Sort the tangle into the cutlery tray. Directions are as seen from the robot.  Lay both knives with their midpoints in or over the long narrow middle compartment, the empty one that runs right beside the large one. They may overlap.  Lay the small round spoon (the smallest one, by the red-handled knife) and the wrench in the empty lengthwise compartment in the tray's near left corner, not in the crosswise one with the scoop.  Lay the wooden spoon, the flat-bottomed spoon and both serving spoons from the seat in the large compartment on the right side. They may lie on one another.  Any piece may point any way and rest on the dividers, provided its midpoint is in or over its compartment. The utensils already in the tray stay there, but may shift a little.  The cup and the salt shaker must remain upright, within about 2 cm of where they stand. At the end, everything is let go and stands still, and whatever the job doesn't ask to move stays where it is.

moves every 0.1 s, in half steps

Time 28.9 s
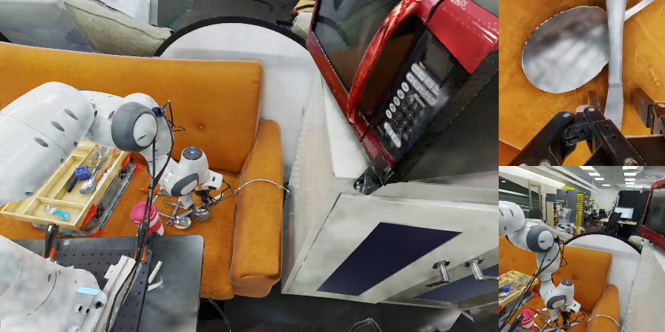C553 R451762390501600500442500582040e423598350

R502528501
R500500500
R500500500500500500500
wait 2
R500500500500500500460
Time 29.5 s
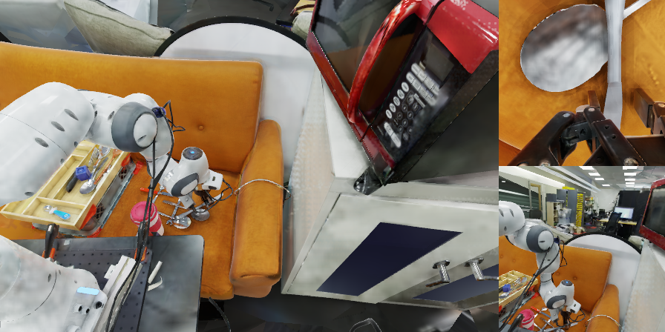C553 R451762390501600500442500582039e423598350

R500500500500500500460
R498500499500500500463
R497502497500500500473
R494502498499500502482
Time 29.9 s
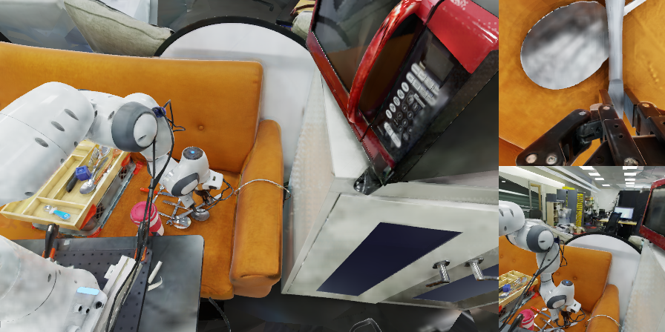C553 R451762391501600501443500582018e423598350

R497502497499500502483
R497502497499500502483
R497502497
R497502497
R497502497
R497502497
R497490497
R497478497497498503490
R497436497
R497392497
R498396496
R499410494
